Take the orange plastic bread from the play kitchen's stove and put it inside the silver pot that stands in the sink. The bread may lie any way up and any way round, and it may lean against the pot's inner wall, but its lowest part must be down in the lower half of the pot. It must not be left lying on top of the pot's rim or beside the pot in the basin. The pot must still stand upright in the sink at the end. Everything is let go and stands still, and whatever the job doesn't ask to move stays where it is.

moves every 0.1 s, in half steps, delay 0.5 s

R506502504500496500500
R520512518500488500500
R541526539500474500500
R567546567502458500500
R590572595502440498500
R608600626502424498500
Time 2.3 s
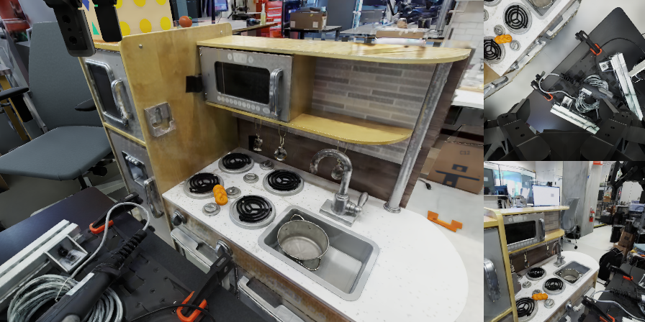C533 R462514324496600500512501401085

R618634652502410498500
R617668676502398498500
R586640641502420498500
R576666653502412498500
R561694661502406498500
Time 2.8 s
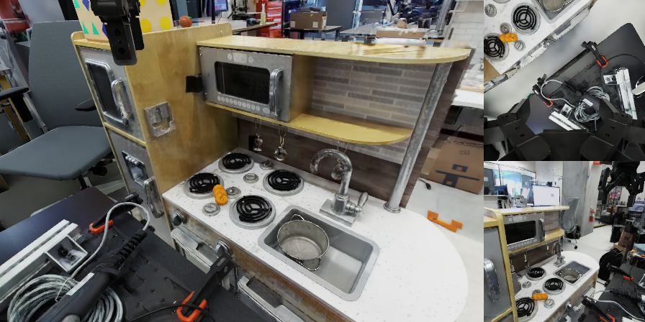C533 R471520333497600500531501405085

R544662629500426500500
R532694643500416500500
R516722646500410498500
R506682616500426500500
R492710620500420498500
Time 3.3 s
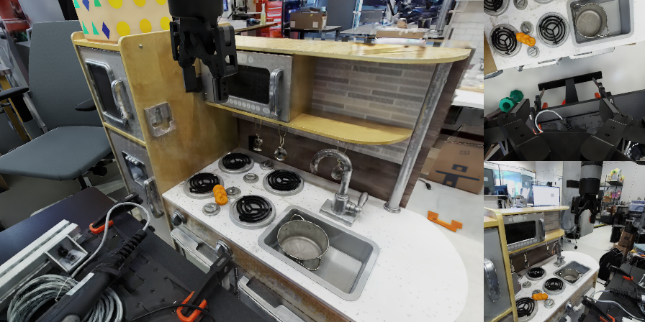C533 R486543357498600500571502429085

R474726616500416498500
R475682590500434500500
R463696587500430500500
R453694577500432500500
R447694569500434500500
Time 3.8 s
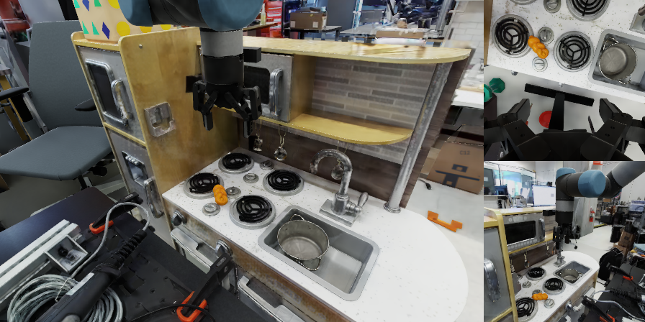C533 R491571377499600500594501465085

R447676555500440498500
R455638539500454500500
R468592523500470500500
R478556512500482500500
R486530506500490500500
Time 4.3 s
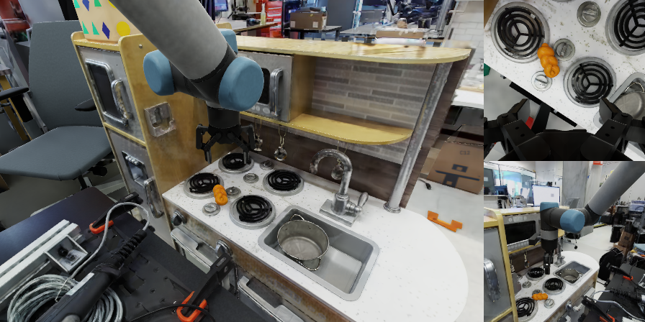C533 R486601392499600500600501502085

R492516502
R494510500
R496508498
R496506498
R496504498
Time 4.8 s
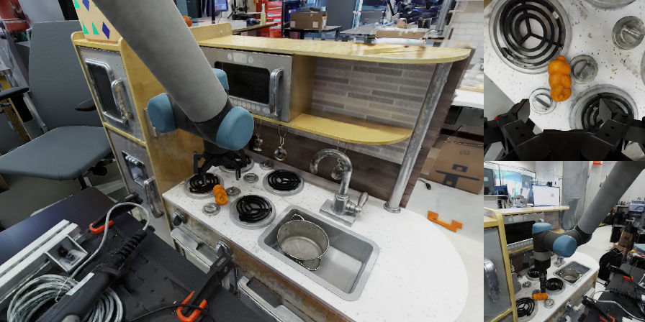C533 R481617397500600500598500521085

hold
hold
hold
hold
R498510498500510500475
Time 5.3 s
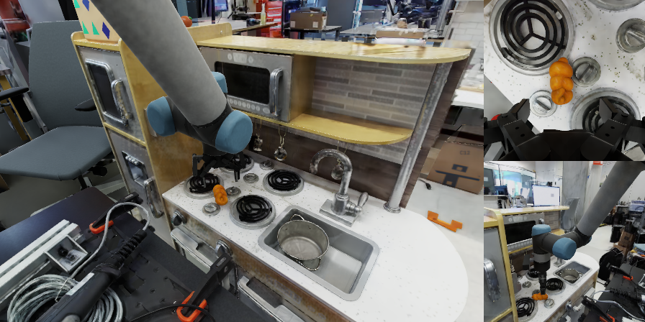C533 R481618397500600500598500522085

R496520500500520500475
R494530502500524500475
R494536502500524500490
R496540502500518500486
R498540502500512500500
R500540504500506500500
R502540504
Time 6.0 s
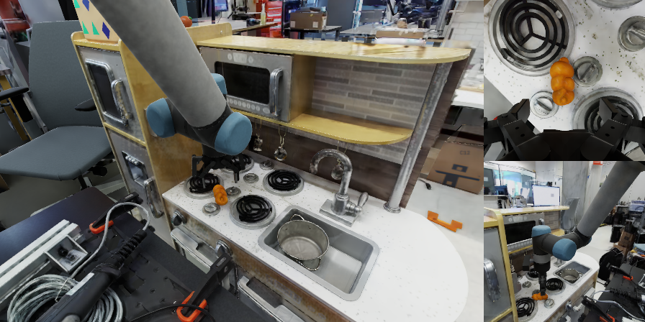C533 R480619397500600500598500518074

R504536504500502500490
R504530504500500500490
R504524504500500500490
R506518506
R506512506
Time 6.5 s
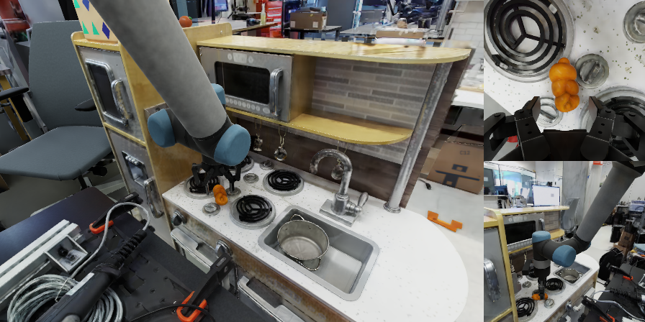C533 R479626396499600499599501511060

R506506506
R506502506502500498460
R504500504502500498460
R504500504502500498460
R504498502
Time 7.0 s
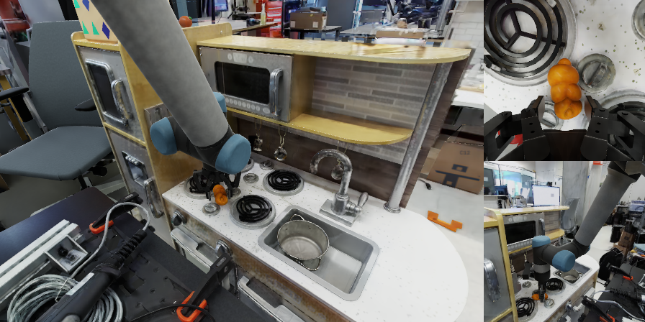C533 R479630396499600499599501510050

R502498502500500500461
R500500500500500500465
R500500500500500500465
R498500498500500500465
hold
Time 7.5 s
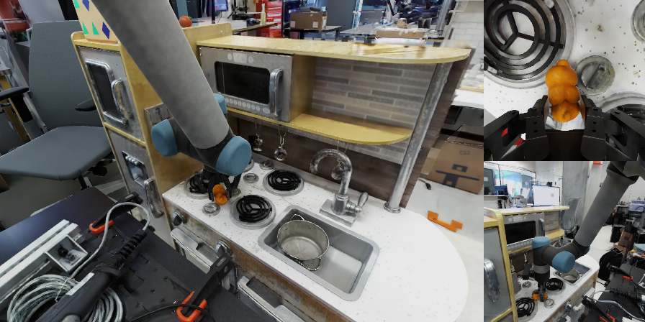C533 R479631397500600500599500510035

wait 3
R498486498
R500472500
R504442496
R510416494
R526400484
R540390477
R536412479
R528438482
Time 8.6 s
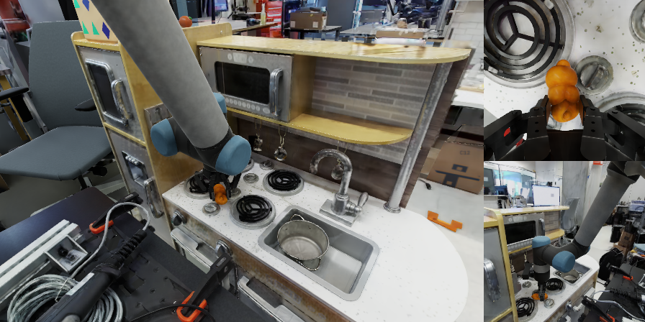C533 R479629397500600500599500510035

R518462488
R510480494
R506488498
R504492498
R504494500
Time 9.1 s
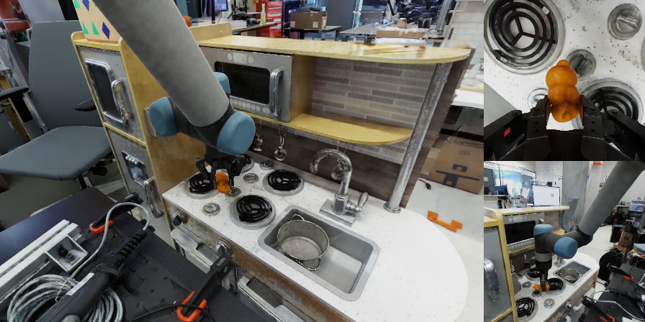C533 R483616394500600500599500511035

R502496500
hold
hold
hold
hold
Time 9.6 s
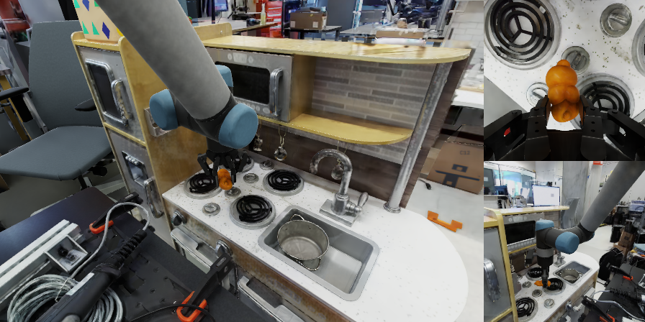C533 R484613394500600500599500511035

R532508487
R613528450
R710552391
R696550399
R749566348
R688552377
R705560347
R674556357
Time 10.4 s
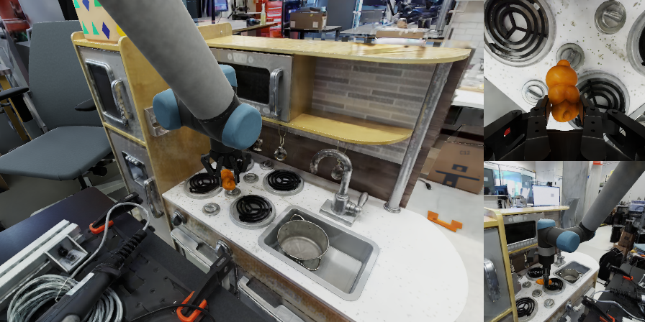C533 R489614391500600500599500510035

R630544390
R585532425
R547520459
R524512480
R510508492
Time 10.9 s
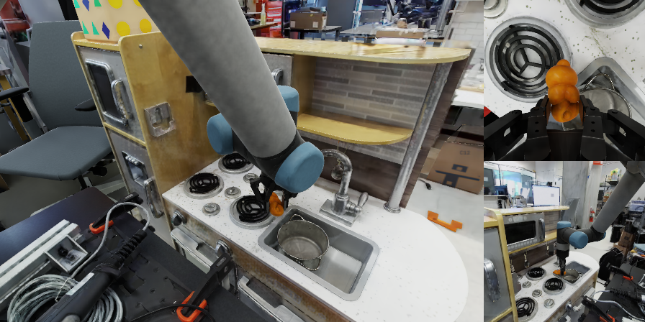C533 R524622370500600500599500510035

hold
R494500508
R492498510
R492496510
R492496508
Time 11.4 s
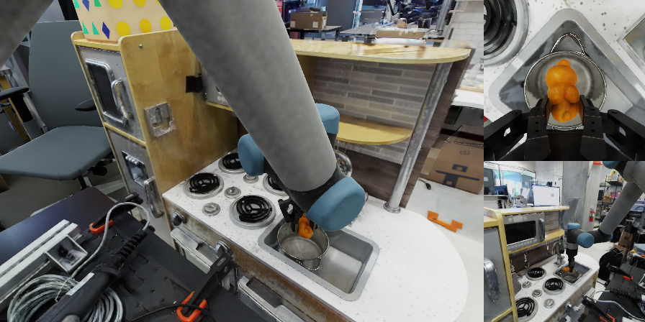C533 R535626360500600500599500510035

R494496506
R496496502
hold
hold
hold
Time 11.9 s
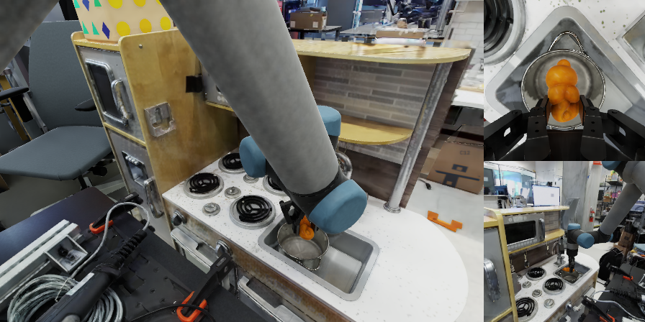C533 R535627360500600500599500510034

hold
hold
hold
hold
hold
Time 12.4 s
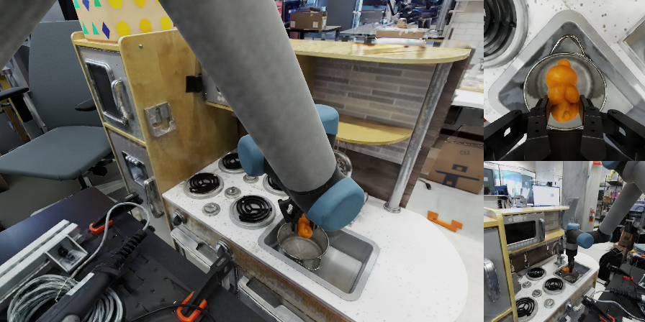C533 R534626361500600500599500510034

R502512494
R502522490
R502530492
R500540492
R498544496
R498548498
R500548498
R500548500
R502548500
R502548502
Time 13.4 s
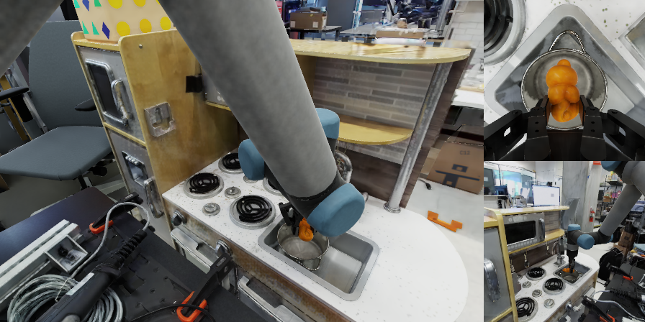C533 R535629360500600500599500510034

R502548502
R502546502
R502546502
R502546502
R502542502
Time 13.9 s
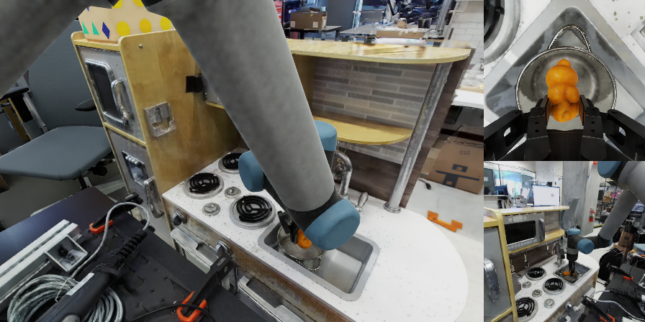C533 R534635359500600500599500510034

R502538502
R502532502
R502526502
R502520502500500500514
R502516502500500500512
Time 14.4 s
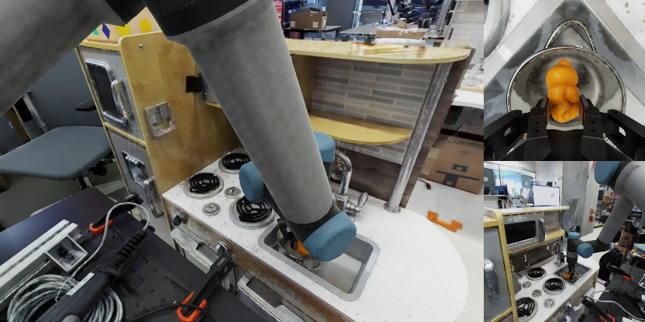C533 R534641359500600500599500510034

R502512502500500500512
R502510502500500500512
R502494502500500500511
R500478500
R500440500
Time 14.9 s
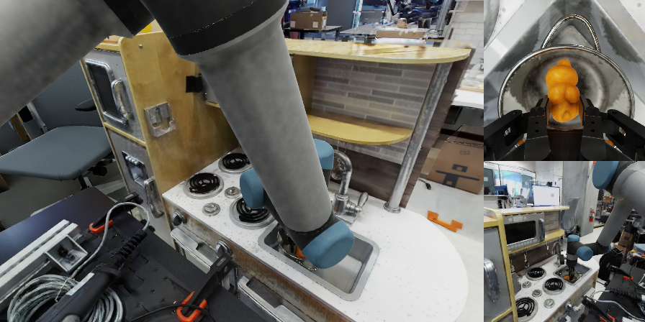C533 R535645359500600500599500510034

R500404500
R500374500
R500354500
R500358500500500500539
R498368500500500500539
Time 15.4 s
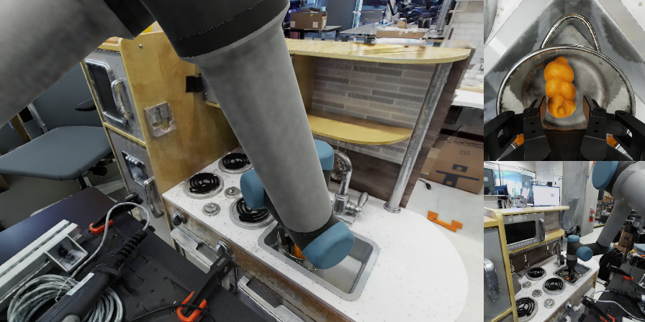C533 R535644359500600500599500510046

R498396500500500500539
R498422500500500500539
R498450500500500500528
R498470500500500500513
R498482500
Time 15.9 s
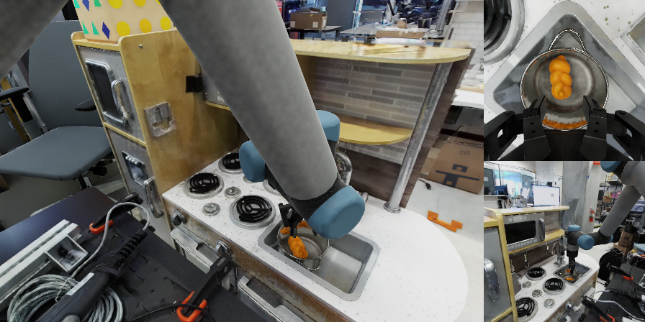C533 R535625359500600500599500510046

R498490500
R498496500
hold
hold
hold
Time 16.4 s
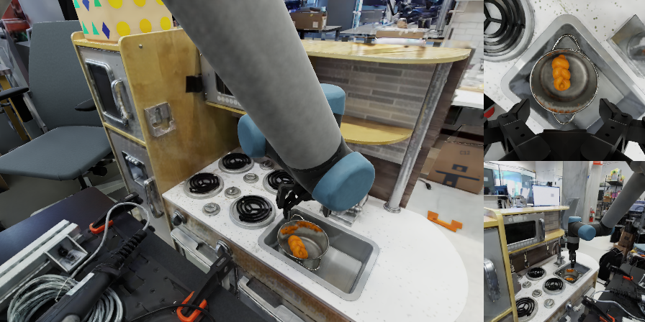C533 R535616359500600500599500510085

hold
hold
hold
hold
hold
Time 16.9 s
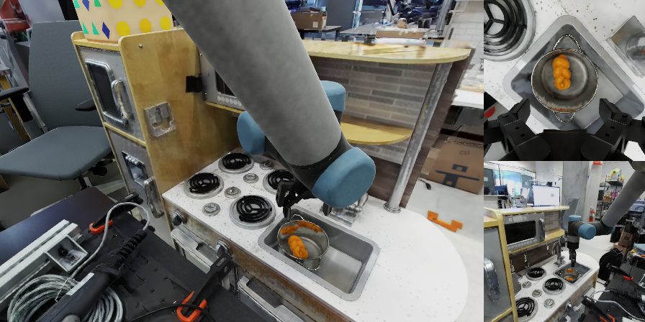C533 R535615359500600500599500510085

hold
hold
hold
hold
hold
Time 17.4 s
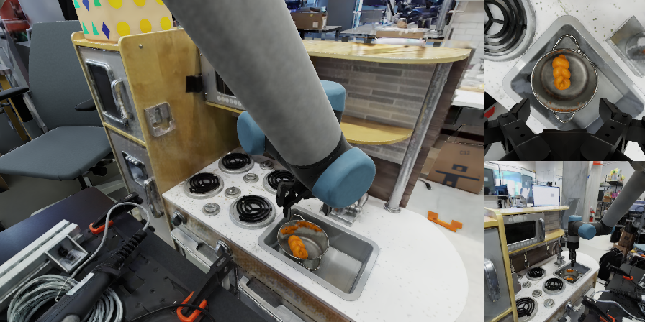C533 R535615359500600500599500510085

hold
hold
hold
hold
hold
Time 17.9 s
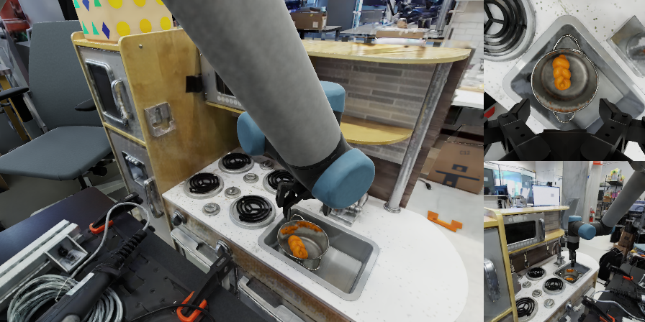C533 R535615359500600500599500510085

done
